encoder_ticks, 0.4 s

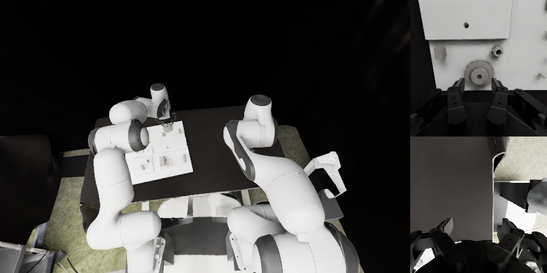R joints -1 -41 1 -155 1 112 44, 323 -249 309, -2 0 -100, -100 0 2, 85. L joints 6 45 -16 -91 15 136 111, 696 165 53, 2 -1 -100, -15 99 -1, 48. Camera -175 -33 1194, 55 -3 -83, -6 -100 -1
2042,1578,2055,290,2056,3326,2551,85,2121,2561,1869,1012,2224,3591,3306,48

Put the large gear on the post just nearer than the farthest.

2042,1578,2055,290,2056,3326,2551,85,2124,2560,1867,1009,2226,3591,3297,48
